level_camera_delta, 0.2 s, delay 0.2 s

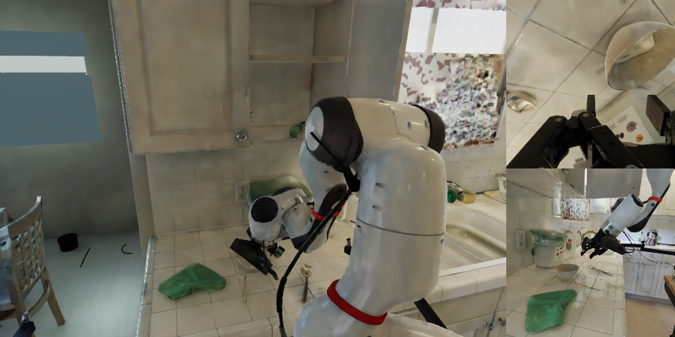R 43 593 897, 3 76 65, -79 -38 48, 54. Camera 730, 0 31 95, 100 0 0

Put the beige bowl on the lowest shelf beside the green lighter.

R499544526500500500499
